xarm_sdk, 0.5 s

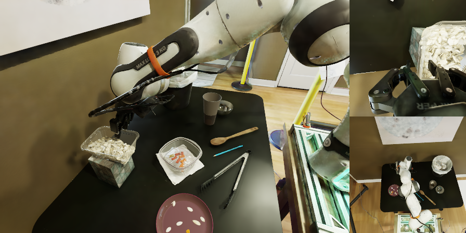R 771 179 177, 25 19 -95, -9 98 18, 47. Camera 364 560 628, 33 -73 -60, -92 -39 -3
arm.set_servo_cartesian([771.3, 179.5, 177.3, 169.5, 15.5, -177.7])
arm.set_gripper_position(456)

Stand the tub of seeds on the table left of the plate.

arm.set_servo_cartesian([771.3, 178.7, 178.2, 169.5, 15.8, -177.7])
arm.set_gripper_position(38)
